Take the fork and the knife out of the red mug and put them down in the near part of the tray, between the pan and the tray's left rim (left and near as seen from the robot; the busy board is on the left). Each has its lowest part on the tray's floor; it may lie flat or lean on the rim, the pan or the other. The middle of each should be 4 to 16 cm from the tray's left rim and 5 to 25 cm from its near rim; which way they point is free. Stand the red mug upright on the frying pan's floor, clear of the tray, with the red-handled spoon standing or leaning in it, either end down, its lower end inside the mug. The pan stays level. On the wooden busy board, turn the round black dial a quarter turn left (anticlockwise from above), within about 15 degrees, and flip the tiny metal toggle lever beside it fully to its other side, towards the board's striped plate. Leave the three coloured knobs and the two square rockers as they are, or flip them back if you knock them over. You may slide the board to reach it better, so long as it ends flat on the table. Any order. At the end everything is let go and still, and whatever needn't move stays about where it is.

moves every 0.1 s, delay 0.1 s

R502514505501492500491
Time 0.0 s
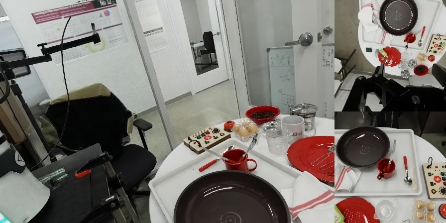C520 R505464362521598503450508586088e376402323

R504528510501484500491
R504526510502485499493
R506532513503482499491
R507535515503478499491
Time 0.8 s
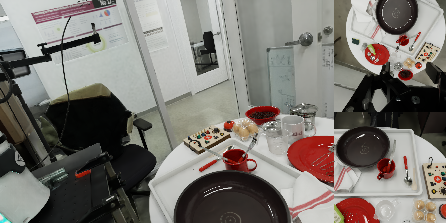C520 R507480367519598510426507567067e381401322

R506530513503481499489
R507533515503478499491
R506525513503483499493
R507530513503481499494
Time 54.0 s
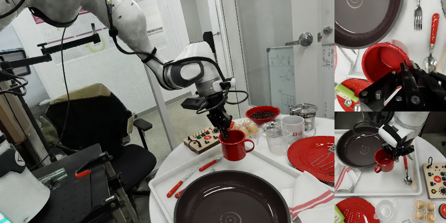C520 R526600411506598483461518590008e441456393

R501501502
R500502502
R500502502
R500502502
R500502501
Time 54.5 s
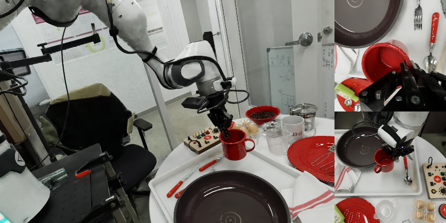C520 R527599412506598484461517590008e441456393

R500502501
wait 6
R494502486
R488503473
R483503464
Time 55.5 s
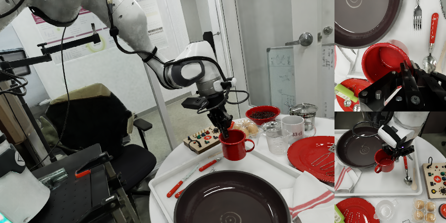C520 R526600411506599484461517590008e442456393

R479501458
R474498456503501499492
R473494460504501499492
R471492459504501500492
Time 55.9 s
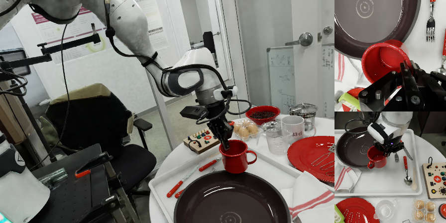C520 R522604399505598482460518590008e443454391

R471491458504501499492
R472491461504501499492
R472494459504500499492
R472497458503500499492
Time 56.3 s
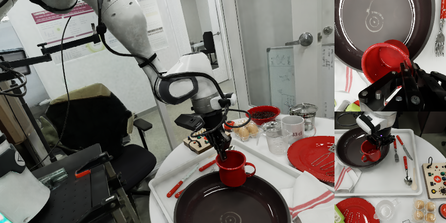C520 R517605389504599484461516590008e445450387

R474498460503501499492
R475505461
R477509465
R479511469
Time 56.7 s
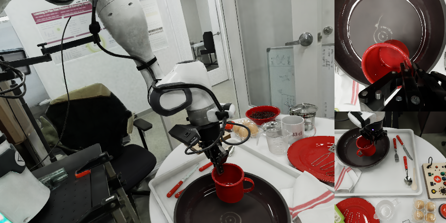C520 R510608376503599486460514591008e450448380

R485514478
R491516486
R495517491
R498516494500500497492
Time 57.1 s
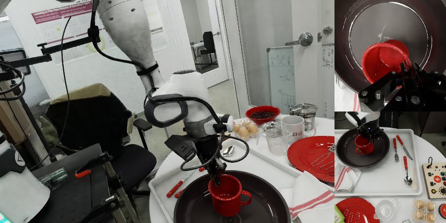C520 R506613371502599488460512591008e455450376

R501515496500500497492
R503513495500500497492
R504511495500501497492
R504511494499501496492
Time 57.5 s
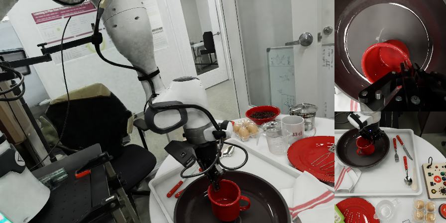C520 R505616371502599488460512591008e456452375

R503511494499501496492
R502509495499501496492
R502507495499501497492
R502506495
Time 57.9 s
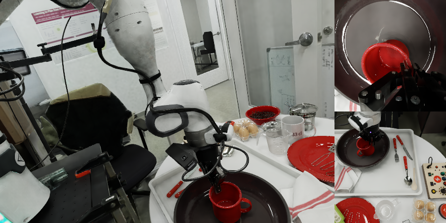C520 R505619371503599488460512591008e457455375

R502506495
R501506495
R501506494
R501506494
R500506495
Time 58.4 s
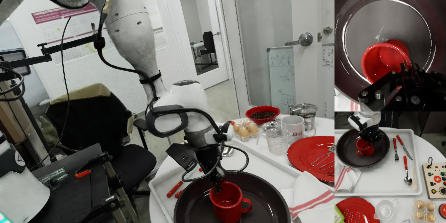C520 R506619370504599488461512591008e457455375

R499506495
R499506495499499499528
R499506495499499499528
R499505496499500499527
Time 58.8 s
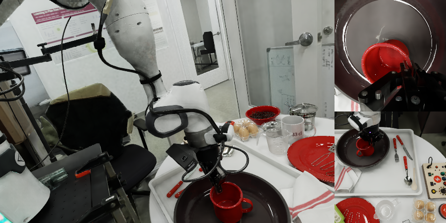C520 R506619370504599488461512591008e457455376

R500503497499500499518
R500499499500500499508
R501497500
R500496501
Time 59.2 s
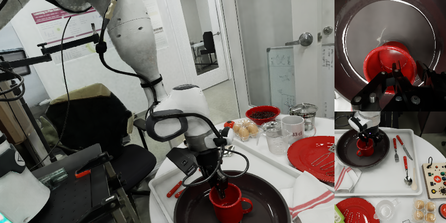C520 R506621369505599487461513591036e458457376

R499496501
R499496501
R499496501
R499496500
R499497500
R498497500
R498498500
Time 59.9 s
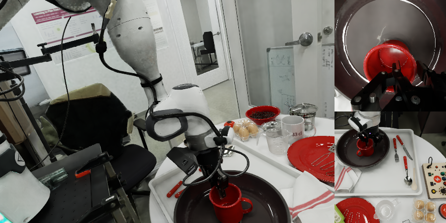C520 R506621369505599488461513591036e458457376

R497498499
R497499499
R497499499
R497499499
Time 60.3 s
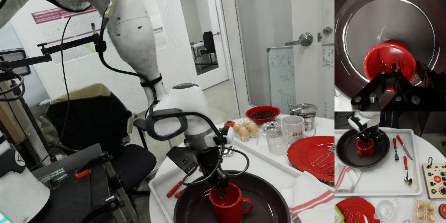C520 R506620369505599488461513591036e458457376

hold
hold
hold
hold
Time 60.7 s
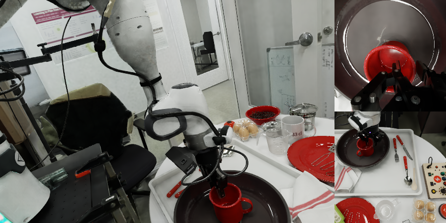C520 R505620369505599488461513591036e457456376

hold
R500481503
R499462505
R498450521502499497500
R497443535504499495500
R495455545506498494500
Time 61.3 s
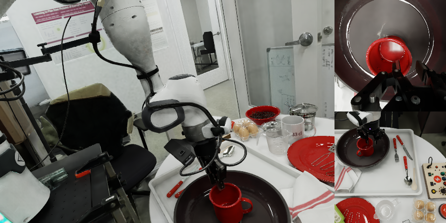C520 R507612373507599490461512591036e455450376

R495469548507498493500
R496483542506499493500
R499499539505500492500
R501510538505500492500
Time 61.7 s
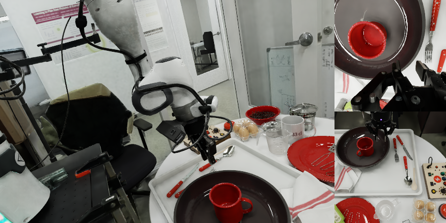C520 R506602388513599498458508590036e449441376

R503518541506500492500
R504519530504501494500
R508524532505502494500
R512526536506502493500
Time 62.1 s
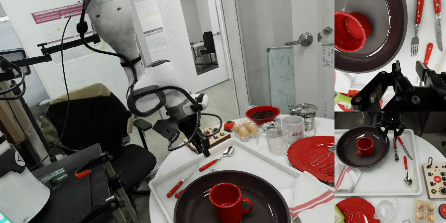C520 R503602399519598503456506590036e449444378

R512529543507501492500
R511526534505501493500
R510528536506501493500
R511529538506501493500
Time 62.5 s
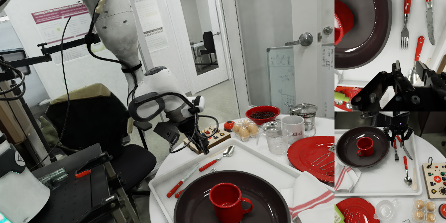C520 R504606408524597508455504589036e451449380

R511530541507500492500
R510528536506500493500
R509532526505501495500
R509533518503501496500
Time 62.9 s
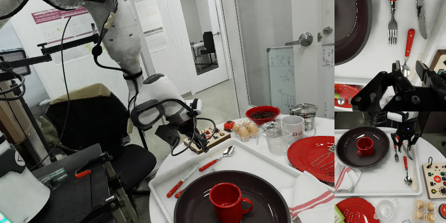C520 R505610418529595513454502589036e453456382

R509533513503502497500
R508530511502501497500
R507527511502501497500
R506524511502501497500
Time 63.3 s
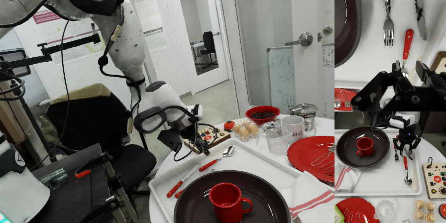C520 R506617421530594515454501589036e454464384

R506522510502501497500
R505522510502501497500
R504521509502501497500
R504520509502501497500
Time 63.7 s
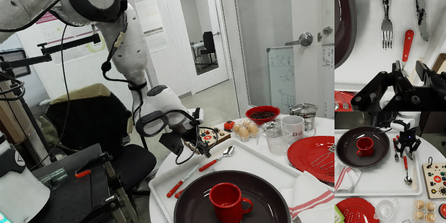C520 R506620422531594515454501589036e454467384

R504517508502501497500
R504514507502501498500
R504512506
R504511506e496514507
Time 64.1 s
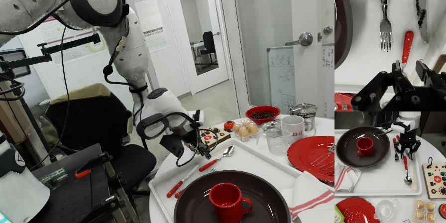C520 R506622422531594516454501589036e455470384

R503511505e496514507
R503511502
R502508500
R502504501
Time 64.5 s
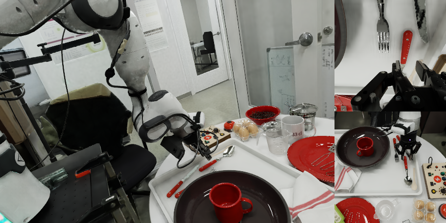C520 R507624424532593517455499589036e454472385

R502501502
R502498501
R501498499
R500498498
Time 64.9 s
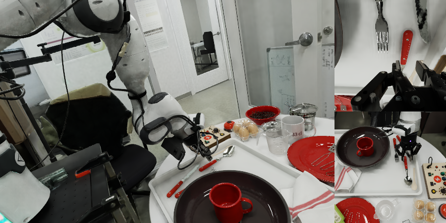C520 R507625424533593517455500589036e454474387

R499499498
R498499499
R498499499
R498499499
R498499499
R498499499
R498499499
R498499499
R498499499
R498499499
R498499499
R498498499
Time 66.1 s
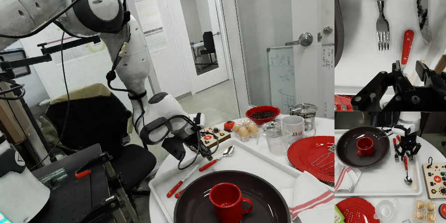C520 R507625424533593517455500589036e454473386

R499498500
R499498500
hold
hold
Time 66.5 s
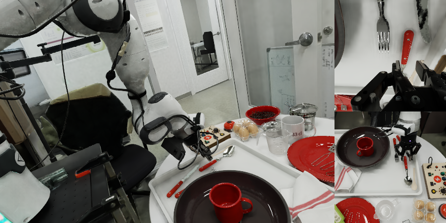C520 R507625424533593517455500589036e454473386

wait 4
R499508501
R499513500500501500500
R499517500
R500520500
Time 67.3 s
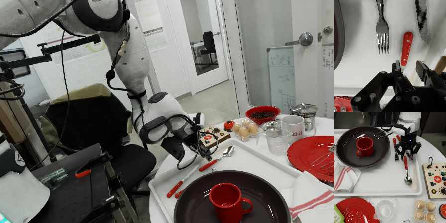C520 R506625423532593516455500589036e454473386

R502521501
R504520503
R506520505
R507519505
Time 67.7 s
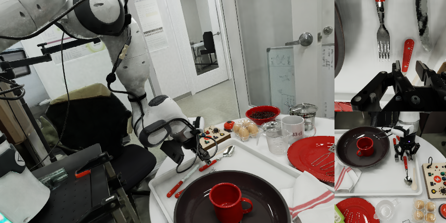C520 R505628422531594516455500589036e454475386

R507520505
R507517505
R507514505
R507511505501501497500
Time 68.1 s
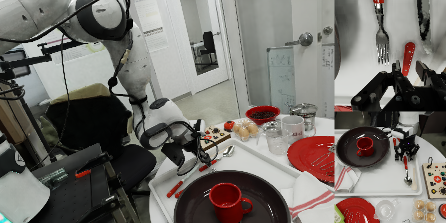C520 R505631422531594516455500589036e454478387

R507509505
R506508504
R504506503
R503503502
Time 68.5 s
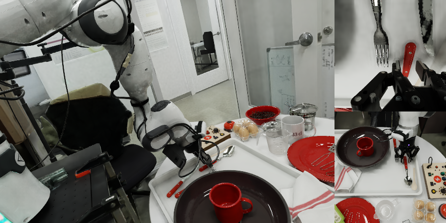C520 R506634423532593516456499590036e454481387

R502500501
R501498500
R501497498
R501497497
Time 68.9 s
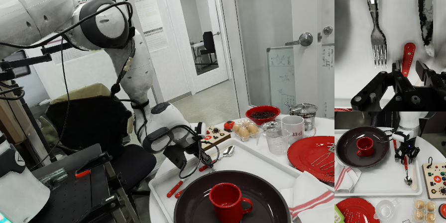C520 R506634424533593517456500590036e454483387

R500498497
R500498497
R499498498
R499498499
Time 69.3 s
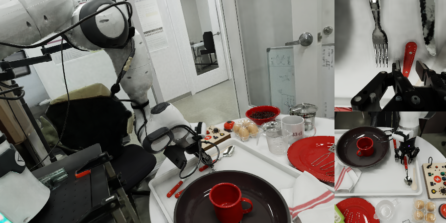C520 R507634424534593516456500590036e453482387

R499498499
R498498499
R499498499
R499498499
R499498499
R499498499
R498498499
R498499499
R498499499
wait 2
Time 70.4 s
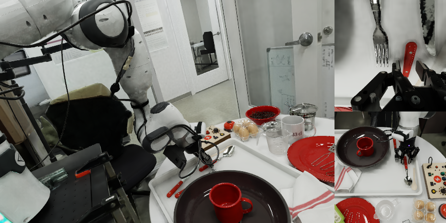C520 R507634424534593516456500590036e453482387

hold
hold
hold
R500500501500500500464
R500500501500500500464
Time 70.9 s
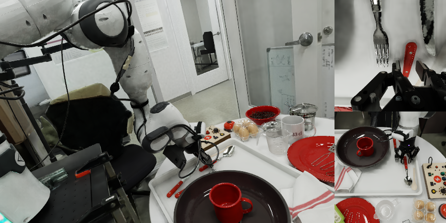C520 R506634424534593516456500590035e453482387

R500500501500500500466
R500500500500500500477
R501501500500500500484
R501501500500500500485
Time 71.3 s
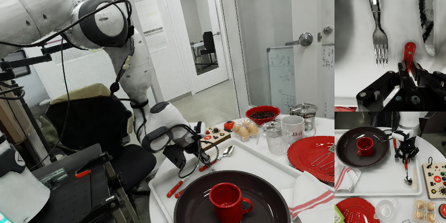C520 R506634424534593516456500590016e453481387

R501501500500500500485
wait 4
R501481500
R501461500
R499445492498499504490
R496435484496499508490
R490435468492499516490
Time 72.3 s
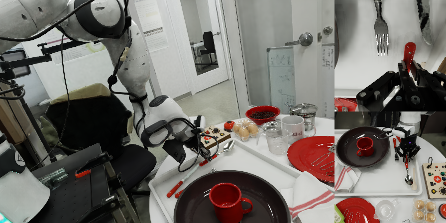C520 R508626424534593516456500590016e453474387

R487437455490499521490
R484440446488499524490
R482442441488499525490
R480447439488499526490
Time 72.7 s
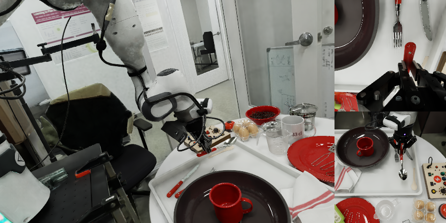C520 R508610413515599507457501590016e451453382

R479452440488499525490
R481459445489498523490
R484466450490498520490
R487472456491498517490
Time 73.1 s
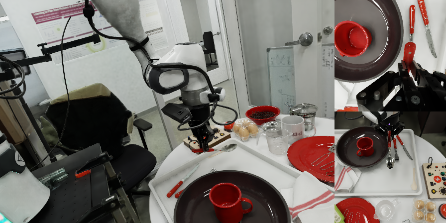C520 R504596395490599496458500591016e447438376

R489475457491497516490
R491476457491497516490
R495477459492498516490
R498479457492498516490
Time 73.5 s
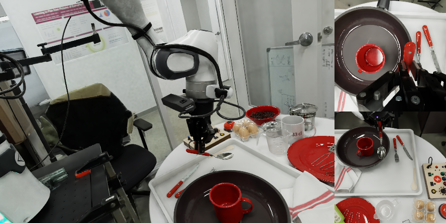C520 R499589382472595487457500590016e446433372

R500481456492498516490
R502484457492498515490
R504490468494498511490
R505495473494497509490
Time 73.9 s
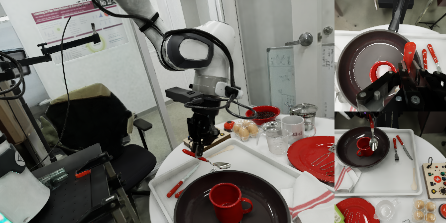C520 R496582370457588481458499591016e447432369

R505499475494497509490
R505501476494497508490e515514494
R507503477495497507490e515515494
R507504479495498506490
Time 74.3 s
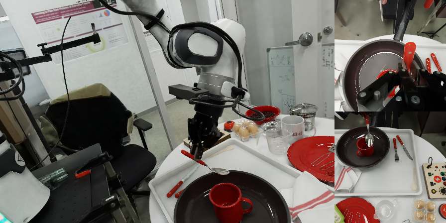C520 R495580364450584477457499590016e449433367

R507503483496498506490
R507503485496498505490
R507503486497497505490
R507503486497497504490
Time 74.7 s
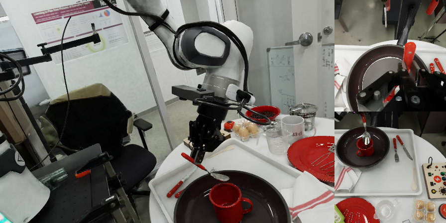C520 R494580360446581476458499591016e451435366

R508503486497497504490
R508503488497498503490
R509503490497498502490
R509504492497498501490
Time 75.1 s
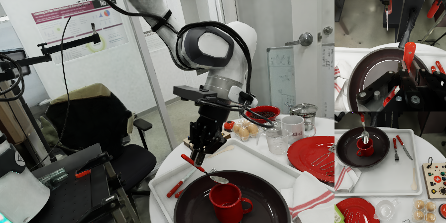C520 R494580358444579475457499590016e452436366

R508504493498498501490
R508503493498498501490
R508503493498498501490
R507503494498498501490
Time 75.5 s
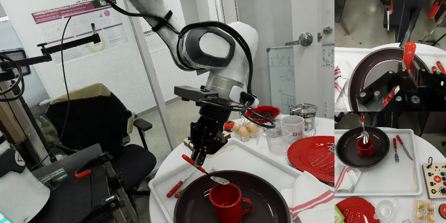C520 R495580357444579474457499590016e453436366

R505503497
R502503500
R500501502
hold
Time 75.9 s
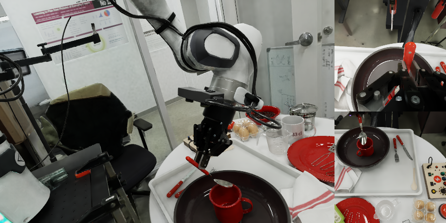C520 R496581355444578472455500590016e454438366

hold
hold
hold
hold
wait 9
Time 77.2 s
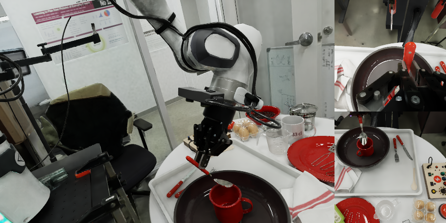C520 R497581356444578472456500590016e454438366

hold
R499515499
R498530499
R500543499
R502546498
